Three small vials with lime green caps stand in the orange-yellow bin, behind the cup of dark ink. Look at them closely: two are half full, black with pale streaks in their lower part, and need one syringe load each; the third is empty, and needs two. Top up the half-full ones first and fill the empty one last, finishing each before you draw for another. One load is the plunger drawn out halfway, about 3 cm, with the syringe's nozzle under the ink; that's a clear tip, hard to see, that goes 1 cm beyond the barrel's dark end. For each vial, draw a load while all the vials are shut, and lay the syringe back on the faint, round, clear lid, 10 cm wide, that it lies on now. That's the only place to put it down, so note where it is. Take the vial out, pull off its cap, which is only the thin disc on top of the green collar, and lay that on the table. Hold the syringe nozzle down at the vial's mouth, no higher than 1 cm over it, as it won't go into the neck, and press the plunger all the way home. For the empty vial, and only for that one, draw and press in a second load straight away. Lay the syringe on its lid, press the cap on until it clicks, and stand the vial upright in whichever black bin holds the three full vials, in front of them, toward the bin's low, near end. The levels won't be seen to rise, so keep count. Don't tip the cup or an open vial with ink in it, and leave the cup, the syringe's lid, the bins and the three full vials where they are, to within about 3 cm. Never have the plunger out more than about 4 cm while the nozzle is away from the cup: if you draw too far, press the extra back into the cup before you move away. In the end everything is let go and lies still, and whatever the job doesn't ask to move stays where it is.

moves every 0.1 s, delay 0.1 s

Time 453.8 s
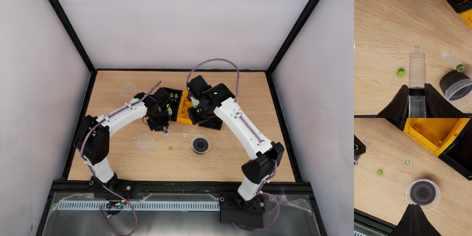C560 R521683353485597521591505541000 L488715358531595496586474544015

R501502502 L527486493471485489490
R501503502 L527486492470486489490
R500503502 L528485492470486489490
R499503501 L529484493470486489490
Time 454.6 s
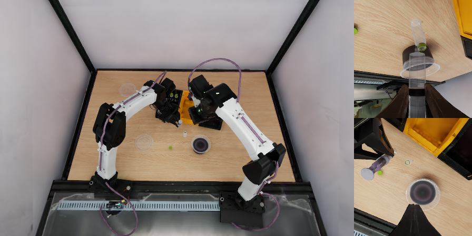C560 R521682353484596522591506541000 L504711361554578469566483573015

R499503501 L517486493479491493490
R499503501 L516487494480491493490
R499502501 L514489495482492494490
L512492497485494495490
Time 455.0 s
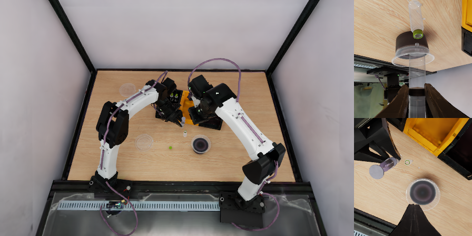C560 R521683354484596521591506541000 L508710360560570462560491580015

L512495498488495495490
L511497499489496495490
L511498499491497496490
L508498498491498497490
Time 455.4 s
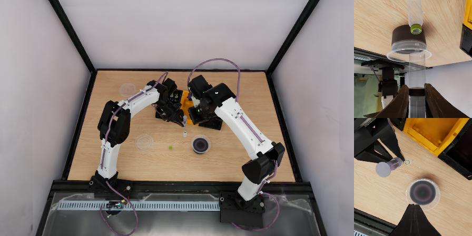C560 R521683354485597521591506541000 L510710361564566460556495582015

L506497497492498497490
L505495496493498497490
L505493496494499497490
L504493496494499498490
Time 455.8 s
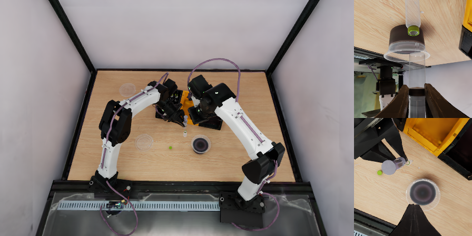C560 R521683354484597521591506541000 L511711361565564460555495583015

L503493495494499498490
L502494495494499499490
L501496496495499500490
L501497497497500500490
